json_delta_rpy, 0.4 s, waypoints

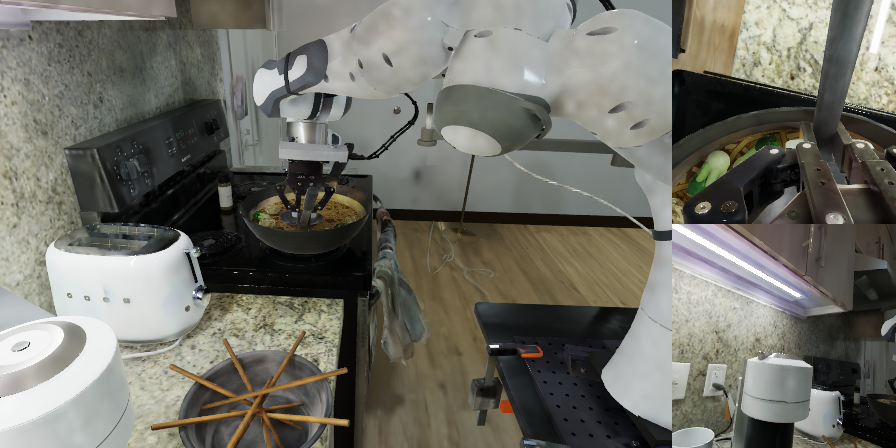R 575 -345 115, 4 22 -97, 98 17 8, 19. Camera 462 489 491, 4 -91 -41, -100 -5 0

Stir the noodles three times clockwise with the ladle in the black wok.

{"arm": {"position": {"x": 52.8, "y": -51.6, "z": -5.4}, "rotation": {"roll": -3.6, "pitch": 0.4, "yaw": 1.1}, "grip": 0.00}}
